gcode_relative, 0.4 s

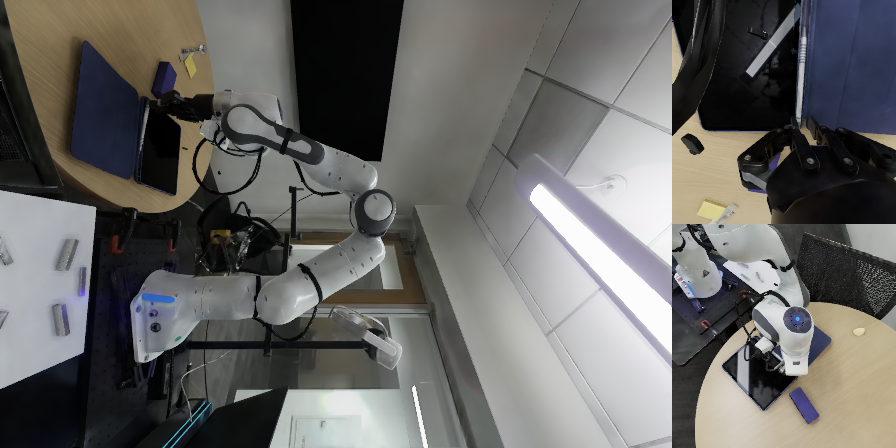R 524 -20 18, 0 0 -100, 3 100 0, 24. Camera 147 731 499, 7 -100 3, 1 3 100

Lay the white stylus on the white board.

G91 G1 X0.1 Y-0.2 Z-0.2 A0.0 B0.0 C0.0 S24.4
